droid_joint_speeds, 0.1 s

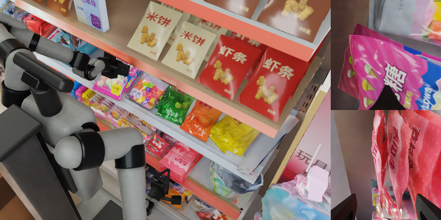R joints 31 45 -34 -91 117 -21 -54, 288 -172 81, 99 15 -4, -4 -2 -100, 55. L joints -68 68 -91 -127 17 37 18, 438 170 423, 83 -14 -54, -56 -18 -81, 0. Camera -287 -585 1365, 51 38 -77, 60 -80 0

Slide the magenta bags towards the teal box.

[0.01, 0.00, 0.02, -0.01, 0.01, -0.01, -0.01, 0.38, 0.62, -0.18, 0.74, 0.31, -0.46, -0.10, -0.29, 1.00]
